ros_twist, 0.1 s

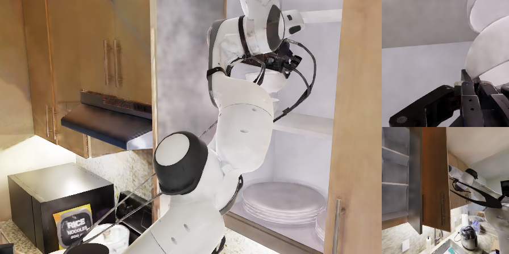R 742 150 463, 73 21 -65, -13 98 17, 5. Camera -229 -546 545, 63 75 -21, 76 -65 0

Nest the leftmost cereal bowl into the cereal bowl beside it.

twist: {linear: {x: -0.019, y: -0.001, z: -0.099}, angular: {x: 0.00, y: 0.00, z: 0.00}}
gripper: {position: 0.000}
